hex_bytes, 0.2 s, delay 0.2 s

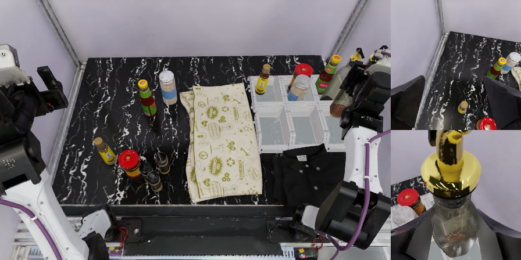R 490 654 566, 41 14 90, 91 0 -42, 57. L -372 491 409, -21 20 96, 98 -1 21, 86. Camera 953, -2 86 51, 100 2 0

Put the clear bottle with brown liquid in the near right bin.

7BD8018097F280180CCDB800800800800800800000
